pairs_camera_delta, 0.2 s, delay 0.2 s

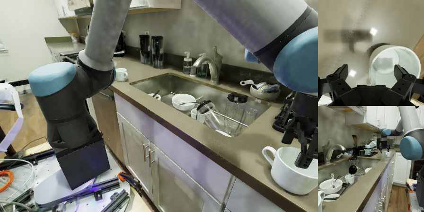R 337 115 378, -2 92 40, -36 37 -86, 85. Camera 348, -1 -87 -48

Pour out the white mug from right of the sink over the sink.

position x=-1 y=+8 z=+7 rotation rx=+0.1 ry=-0.6 rz=+0.0 grip=-43
